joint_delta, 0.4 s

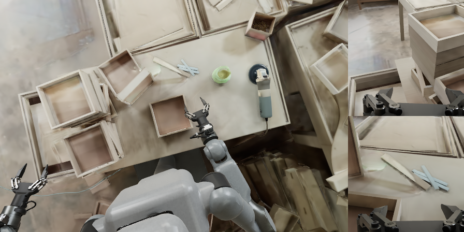R joints 64 -69 -137 136 21 -27 5, 343 -285 105, 83 3 -56, 7 -100 6, 89. L joints 135 -50 -113 -122 -52 34 50, 291 455 320, 76 -31 -57, -38 -93 0, 89. Camera 268 -152 1215, 3 -1 -100, -33 -94 0

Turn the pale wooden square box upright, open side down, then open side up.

R456504392545532504658500
